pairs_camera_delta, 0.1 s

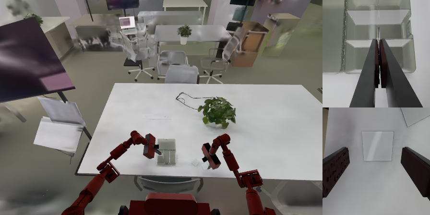R 348 432 1124, 1 71 71, -30 -67 68, 61. L -11 359 1149, 56 60 57, -4 71 -70, 1. Camera 1156, -1 -71 -71

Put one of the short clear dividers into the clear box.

R: position x=+0 y=+0 z=+0 grip=-1 | L: position x=+0 y=-1 z=+1 rotation rx=+0.1 ry=+0.1 rz=-0.1 grip=-1
